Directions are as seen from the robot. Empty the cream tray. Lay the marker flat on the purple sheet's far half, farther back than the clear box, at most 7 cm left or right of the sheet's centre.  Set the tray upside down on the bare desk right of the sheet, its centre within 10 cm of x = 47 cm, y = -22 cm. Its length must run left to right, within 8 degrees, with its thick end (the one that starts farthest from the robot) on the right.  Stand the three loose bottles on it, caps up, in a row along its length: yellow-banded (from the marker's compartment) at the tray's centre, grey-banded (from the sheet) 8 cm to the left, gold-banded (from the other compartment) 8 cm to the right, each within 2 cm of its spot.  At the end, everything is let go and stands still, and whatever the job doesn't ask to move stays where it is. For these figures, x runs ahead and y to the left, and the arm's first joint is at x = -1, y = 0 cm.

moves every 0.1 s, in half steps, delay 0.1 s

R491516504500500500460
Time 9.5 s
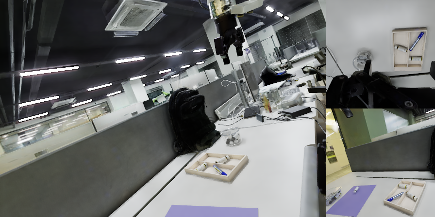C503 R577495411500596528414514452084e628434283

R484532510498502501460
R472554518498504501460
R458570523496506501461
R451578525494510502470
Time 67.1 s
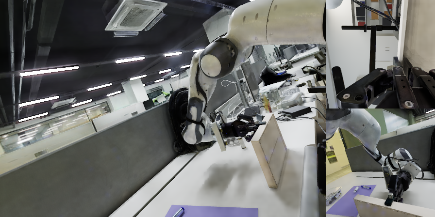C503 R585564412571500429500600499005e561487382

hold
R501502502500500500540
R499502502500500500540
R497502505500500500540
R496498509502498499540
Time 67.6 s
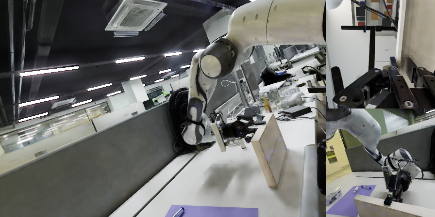C503 R585565412571500429499600499020e561487383

R498490509510500508540
R502484506517500516540
R503478503527500526540
R508468498536500534534
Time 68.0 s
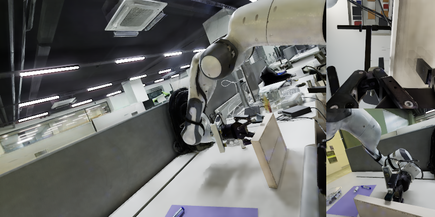C503 R583567413571505430495600502054e561486382

R512460489541502537526
R514456482543502540518
R516458473543502540509
R519462468543502540500
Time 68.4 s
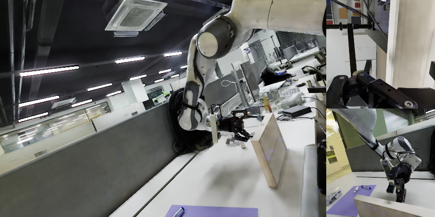C503 R582566416568530433477595520083e565471378

R520466464543502540500
R521472462543500540500
R521474460543500540500
R521476460542500541500
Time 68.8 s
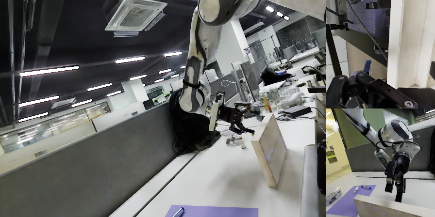C503 R583564417559556442460583538084e573452369

R518480458542500543500
R519482460542502543500
R517484461542502543500
R517486461542500543500
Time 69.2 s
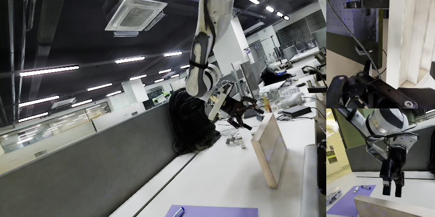C503 R583563417546577455445564554084e583438357

R515488461542498543500
R515490461542498543500
R513492462541496545500
R511494462541494545500
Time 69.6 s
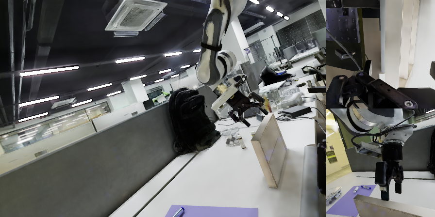C503 R583562417529592473436540566084e593429344

R511494462538494544500
R508496461535492540500
R506496461529492534500
R505496464524492529500
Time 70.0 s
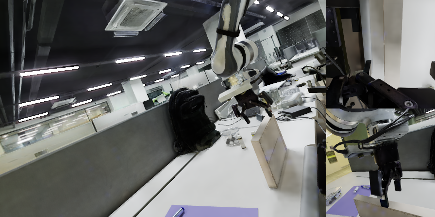C503 R584563417511599491432514572084e601425332

R500508467516492521500
R499518473510492514500
R498520476504492509500
R499524480503492505500
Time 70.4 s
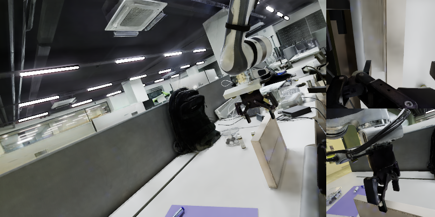C503 R584564416502600499431502573084e605424327

R499524482501490504500
R500528484501490504500
R500530485501490502500
R500530485501492502500
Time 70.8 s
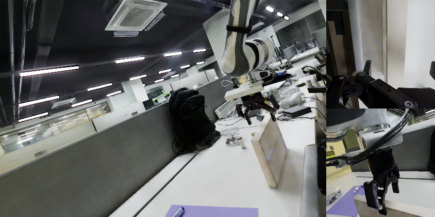C503 R583566415501600500431501572084e604424328

R500530484501492502500
R500526484501492502500
R499518482501492502500
R497512482501490502500
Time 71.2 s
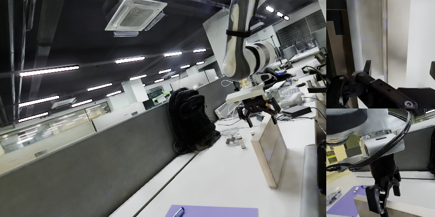C503 R584569416501600500431501573084e603425331

R497508482501490502500
R497506482501490504500
R497506482501492504500
R500506484501494502500
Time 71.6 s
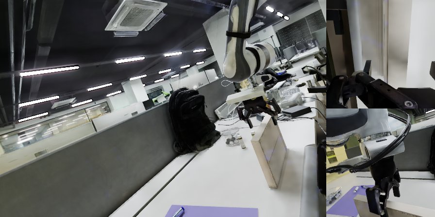C503 R583570415501600500430501572084e602425332

R501502487
R500498492
R501494498
R500492500
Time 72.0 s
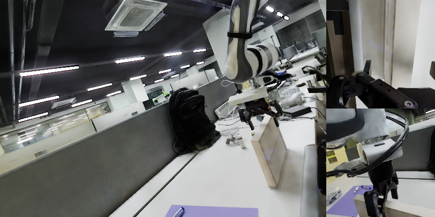C503 R583571414501600500429501570084e602425331

R500492500
R499494498
R501498498
hold
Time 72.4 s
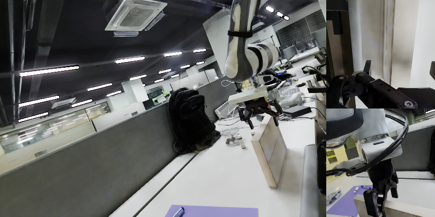C503 R583570414500600501429500570084e603425331

hold
hold
hold
R502500499500500500460
R502500499500500500460
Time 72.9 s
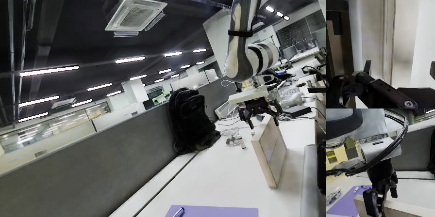C503 R583570413500600501429500570082e603425330

R502500499500500500460
R502500499500500500460
R502500501500500500460
R502500501500500500460
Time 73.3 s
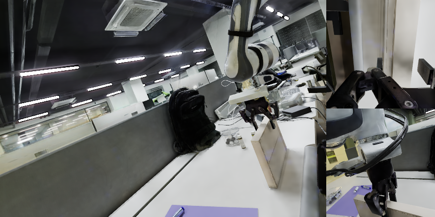C503 R583570413500600501429500570049e603425330

R501500502500500500460
R500500500500500500464
R500500500500500500473
R500500500500500500473
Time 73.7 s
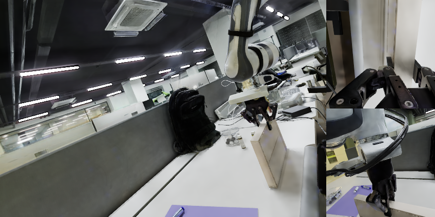C503 R583570413500600501429500570027e603425330

R500500500500500500473
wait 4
R495500505495500495490
R492500510491500490490
R481500521483500482490
R470502535477500475490
R457508550471502468490
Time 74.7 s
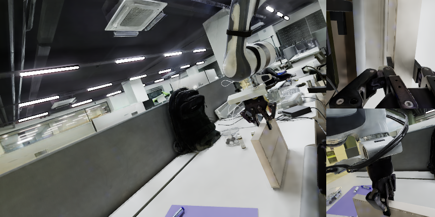C503 R583569413503600496428505569027e602425332

R450516561466504463490
R447528565464504458490
R448536569464504456490
R450544569464504456490
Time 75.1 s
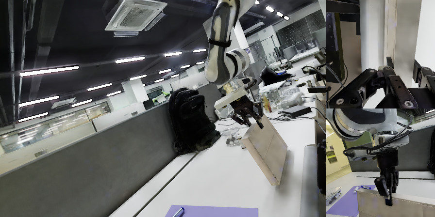C503 R577568418517597481429526566027e593429342

R451548566464502456490
R452550564466502457490
R454550561467502459490
R455550557469502460490
